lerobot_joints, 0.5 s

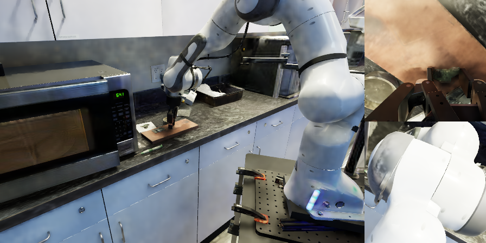R joints -37 32 8 -111 -1 149 -36, 569 -312 36, 12 1 -99, -10 100 0, 40. Camera 232 610 496, 26 -87 -41, -96 -28 -1
{"j1.pos": -37.0, "j2.pos": 32.5, "j3.pos": 7.5, "j4.pos": -110.9, "j5.pos": -0.8, "j6.pos": 149.0, "j7.pos": -35.8, "grip.pos": 46}

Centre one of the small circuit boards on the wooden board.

{"j1.pos": -37.4, "j2.pos": 32.1, "j3.pos": 7.5, "j4.pos": -112.8, "j5.pos": -0.3, "j6.pos": 151.4, "j7.pos": -35.7, "grip.pos": 0}
